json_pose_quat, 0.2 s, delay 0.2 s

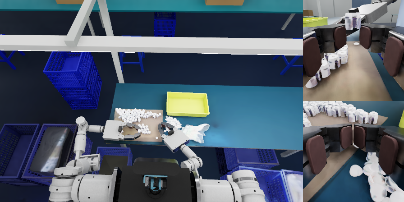R 543 -32 24, 76 53 -37, 56 -83 -4, 15. L 447 127 73, -4 -100 0, -100 4 -4, 26. Camera -89 2 1332, 55 3 -83, 4 -100 -1
{"right": {"position": [0.543, -0.032, 0.024], "rotation": [0.178, -0.795, -0.233, -0.531], "gripper": 0.015}, "left": {"position": [0.447, 0.127, 0.073], "rotation": [0.499, 0.482, -0.519, 0.500], "gripper": 0.026}}

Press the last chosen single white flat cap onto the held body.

{"right": {"position": [0.537, -0.028, 0.023], "rotation": [0.178, -0.797, -0.232, -0.529], "gripper": 0.014}, "left": {"position": [0.448, 0.126, 0.074], "rotation": [0.500, 0.483, -0.518, 0.499]}}
